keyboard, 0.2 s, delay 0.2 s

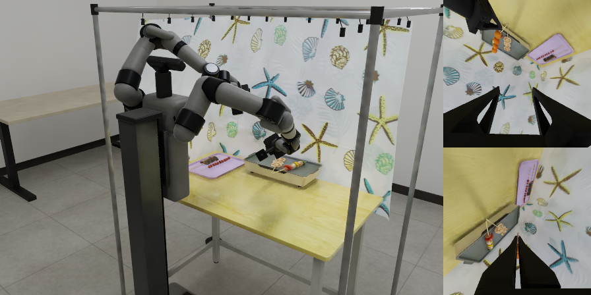R 212 636 1708, -31 53 79, -51 -79 33, 2. L 85 423 1695, 28 74 61, -96 23 15, 60. Camera 858, 0 34 94, 100 0 0

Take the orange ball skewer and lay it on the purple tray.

R> r1 x2 L> d19 f20 w8 k3 e4
